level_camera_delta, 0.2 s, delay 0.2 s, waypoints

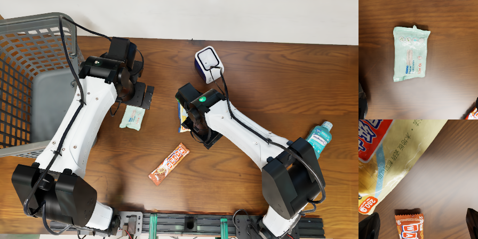R 86 733 218, 5 100 1, 72 -3 -69, 76. L -139 622 303, 1 97 24, 98 3 -19, 96. Camera 819, 1 94 35, 100 -1 0

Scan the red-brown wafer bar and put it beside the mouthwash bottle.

R442501462506505497499 L474577494487500501501
